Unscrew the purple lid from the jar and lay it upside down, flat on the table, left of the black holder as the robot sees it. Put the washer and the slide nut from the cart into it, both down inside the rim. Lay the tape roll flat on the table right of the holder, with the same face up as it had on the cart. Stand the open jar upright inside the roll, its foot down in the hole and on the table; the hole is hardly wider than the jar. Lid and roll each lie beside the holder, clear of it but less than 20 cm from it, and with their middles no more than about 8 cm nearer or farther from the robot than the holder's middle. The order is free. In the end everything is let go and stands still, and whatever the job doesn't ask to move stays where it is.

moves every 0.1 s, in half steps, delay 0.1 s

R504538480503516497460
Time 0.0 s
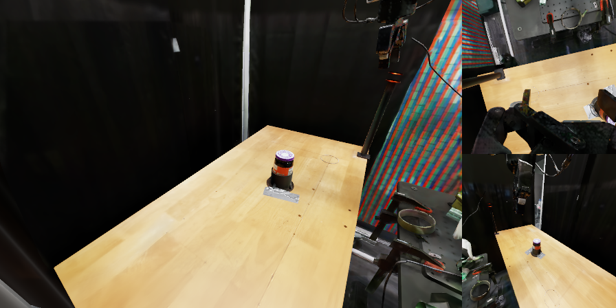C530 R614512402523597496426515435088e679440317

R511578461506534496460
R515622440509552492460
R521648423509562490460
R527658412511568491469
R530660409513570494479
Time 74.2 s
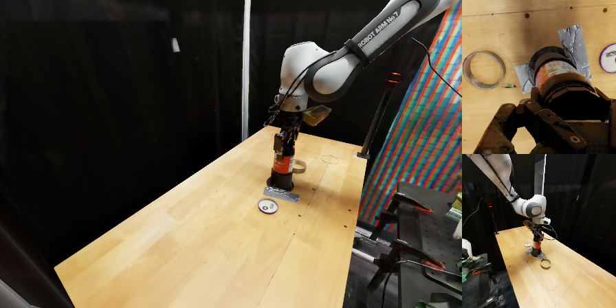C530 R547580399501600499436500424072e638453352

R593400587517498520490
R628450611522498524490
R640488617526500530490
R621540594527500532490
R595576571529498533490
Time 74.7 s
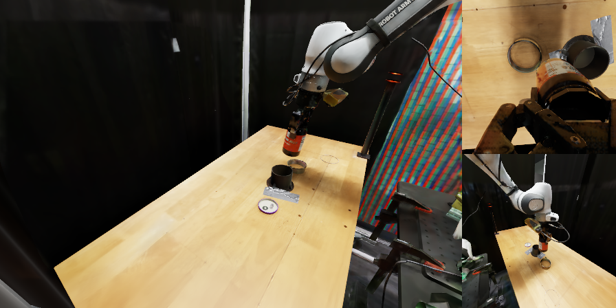C530 R565573420487599509435499424072e647448349

R558580536527498528490
R527572515522498522490
R504536506517498514490
R494502506511498510490
R490478511510498508490
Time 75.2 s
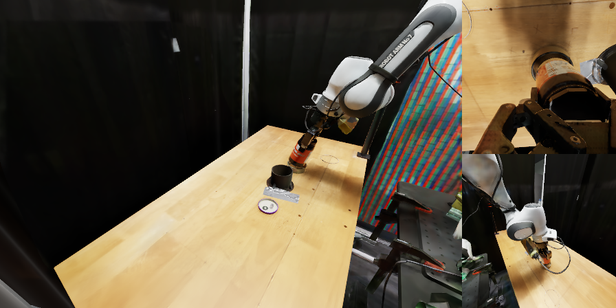C530 R573591423477596518436499423072e647450355

R490466511508498507490
R490466511508500507490
R492466510508500507490
R495468509507500504490
R501476504
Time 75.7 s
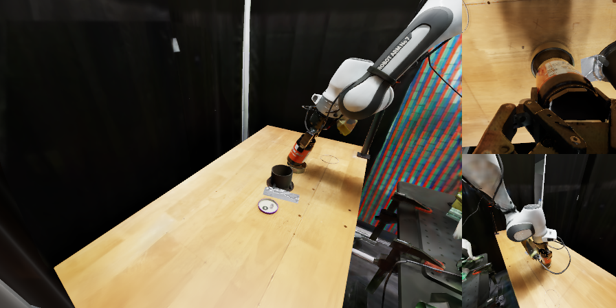C530 R572588424474594520436499423072e647450355

R503484499
R506494496
R506502494
R504506495
R501504496
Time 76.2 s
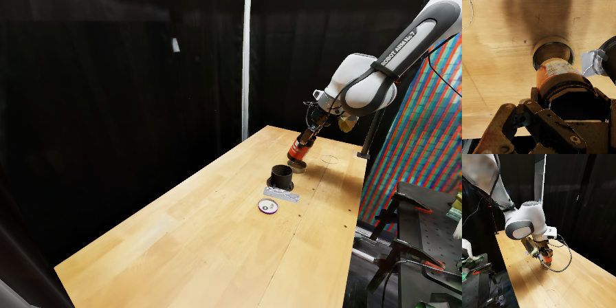C530 R572586424474594521436500423072e648449353

hold
hold
hold
hold
hold
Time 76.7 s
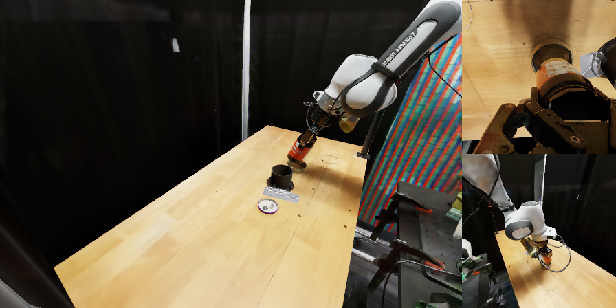C530 R572586424474594521436500423072e648449353

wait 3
R497504501
R499510502
R500516500
R503522499
R501524496
R506524494
R509524490
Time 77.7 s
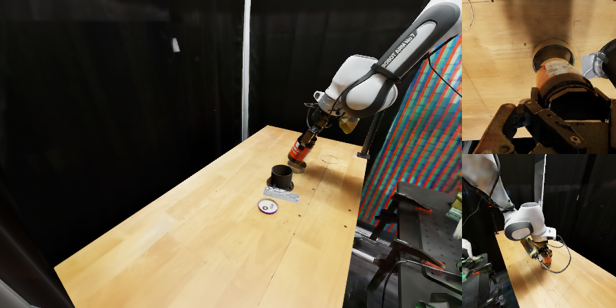C530 R573587424474594522436500423072e647449353

R509520490
R512518489
R512514489
R512512489
R511512491497498497490
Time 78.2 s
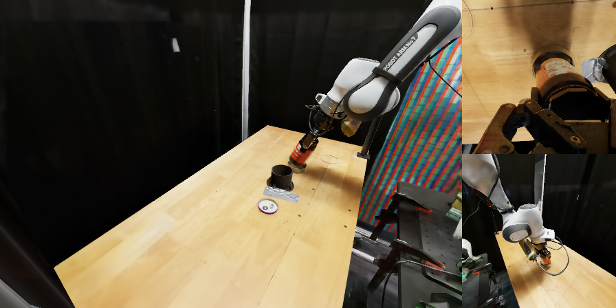C530 R574589422474594522436500423072e647449353

R509514490494498492490
R504516495489498488490
R500518500486498485490
R492514506488498486490
R488514511487498483490
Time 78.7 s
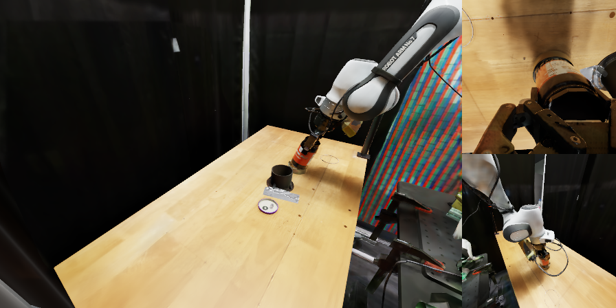C530 R575590421478596517436500423072e647450353

R487520513487500483490
R487524513487500483490
R486528517487502483490
R488530517485502480490
R488528517487502483490
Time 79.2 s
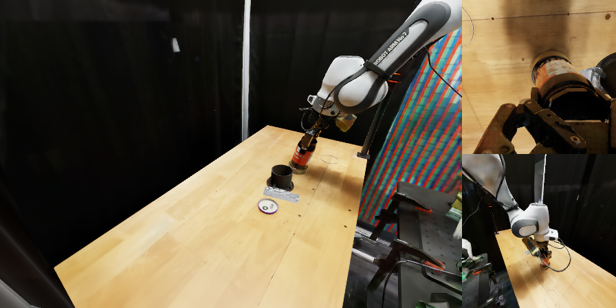C530 R574591422486598510437499423072e645451354

R487528519487500481490
R489530520486500479490
R492528518487502481490
R492530518489502482490
R494532517489502482490
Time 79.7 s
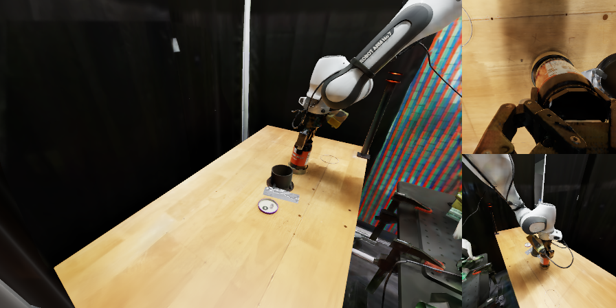C530 R571592423493600503437498422072e641454358

R498534514492502485490
R500534513494502487490
R503534511497502491490
R506532508497502491490
R508528509499502491490
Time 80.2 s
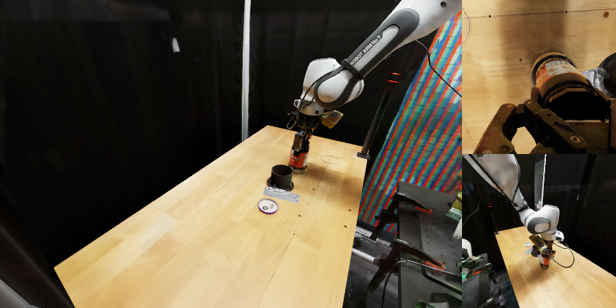C530 R570595424496600500437498423072e639456360

R508522509499500491490
R506520508499500491490
R506518508499502491490
R506518508499502491490
R506516506498502493490
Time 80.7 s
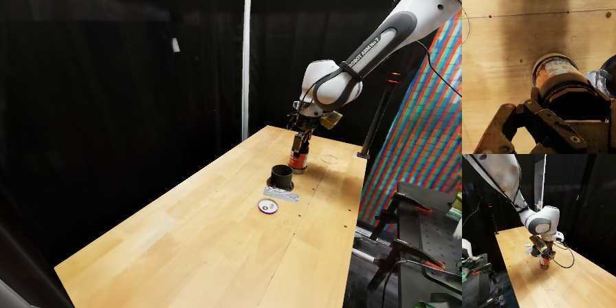C530 R571596424498600500437499423072e638457361

R504512506
R506512502
R504512499
R505512497
R505512497
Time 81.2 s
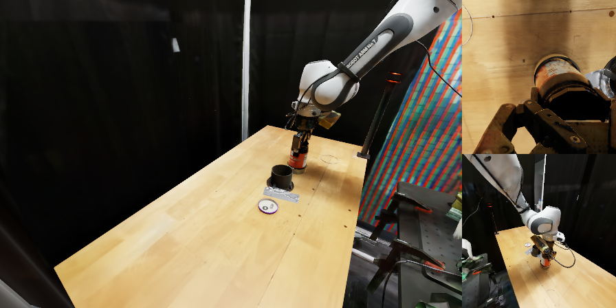C530 R571596425500600500436500423072e638458361

R505512497
R505512497498500499517
R505512497498500499517
R505512497498500499517
R503510497500500500511
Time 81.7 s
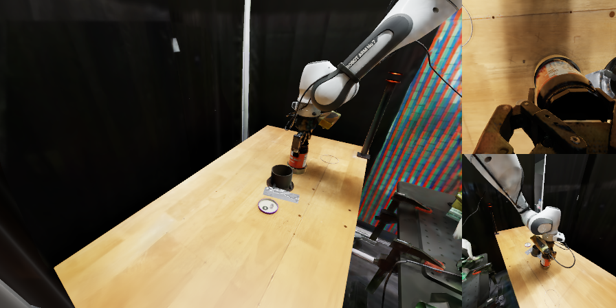C530 R571598425501600499436500423086e637458362

hold
R496494501
R495490503
R496492501
R496492499
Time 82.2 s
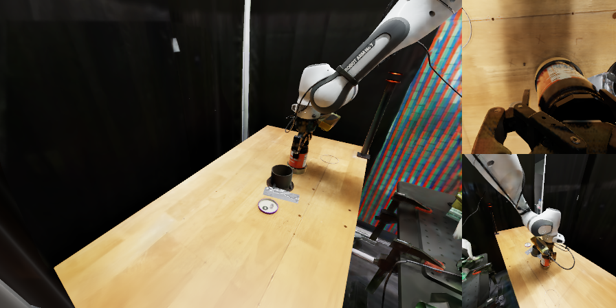C530 R571599425501600499436500423088e637459363

R499494496
R501494496
R502496494
R502462494
R504430495
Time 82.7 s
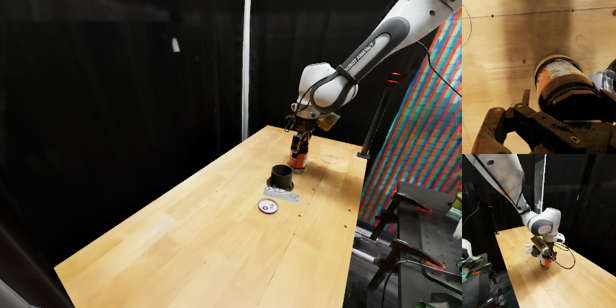C530 R570598426500600500436500423088e638457361

R509382490
R518346485
R527348475
R533364469
R529418469
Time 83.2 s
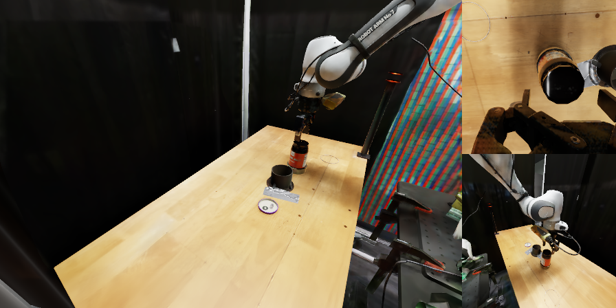C530 R571572426500600503436502423088e645450353

R524464472494500500500
R516496476492500499500
R511510480492500499500
R507510484491500501500
R506506487491500501500
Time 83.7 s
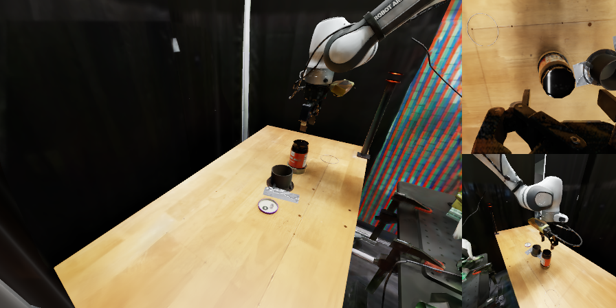C530 R573569424501600503436502423088e649447348

R505504491493500502500
R502502494
hold
hold
hold
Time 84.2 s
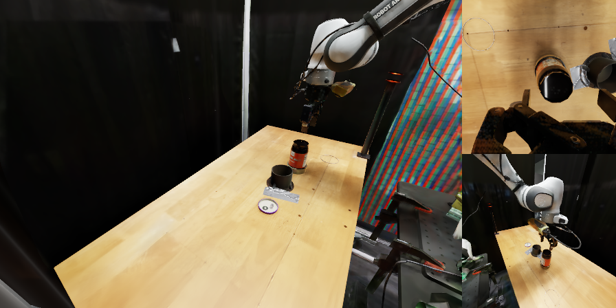C530 R574569423500600500436500423088e649447349

hold
hold
hold
hold
hold
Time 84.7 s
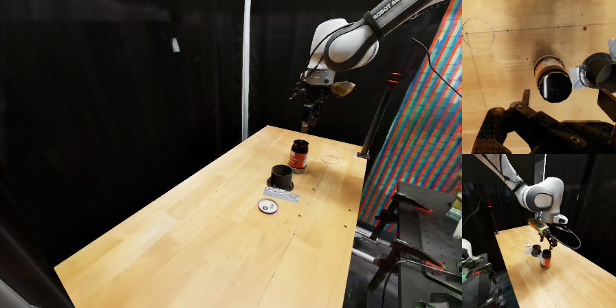C530 R574569422500600499436499423088e649447349

hold
hold
hold
hold
hold
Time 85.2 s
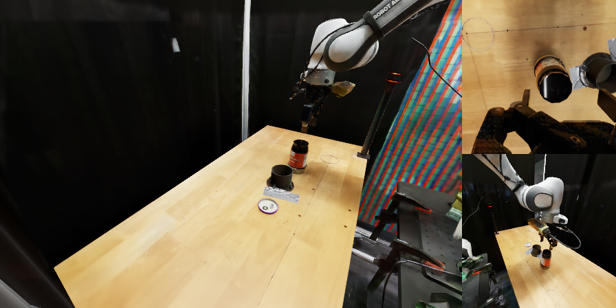C530 R574569422500600499436499423088e649447349

hold
hold
hold
hold
hold
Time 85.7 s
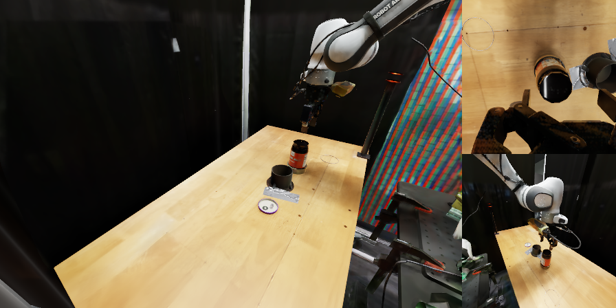C530 R574569422500600499436499423088e649447349

done
